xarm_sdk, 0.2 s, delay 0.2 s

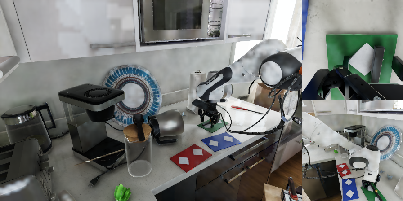R 478 -442 17, 5 -3 -100, 92 -39 6, 72. Camera 281 533 576, 49 -78 -38, -85 -52 -3
arm.set_servo_cartesian([478.5, -442.2, 16.9, 176.8, 0.5, 67.1])
arm.set_gripper_position(696)

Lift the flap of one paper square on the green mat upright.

arm.set_servo_cartesian([477.9, -441.1, 22.7, 176.6, 0.5, 67.0])
